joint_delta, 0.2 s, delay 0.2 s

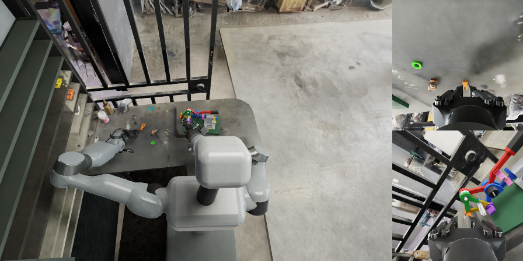R joints -12 71 -34 119 97 27 81, 529 102 174, 83 31 -45, -20 -60 -78, 26. L joints -87 -27 159 -104 79 1 -4, 521 411 42, 65 -22 -72, 31 95 0, 16. Camera -184 39 1283, 49 -1 -87, -2 -100 0

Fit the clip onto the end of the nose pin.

R497495492509490499499501 L516500487505499502503514
